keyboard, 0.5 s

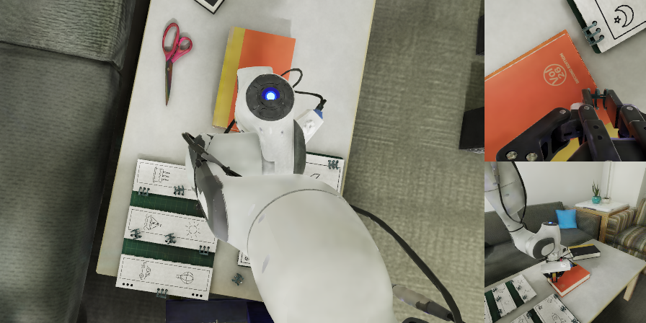R 63 885 115, 0 100 0, -65 0 -76, 20. Camera 965, 5 100 5, 100 -5 0

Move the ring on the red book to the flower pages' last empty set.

> d21 r2 s50 e9 x12
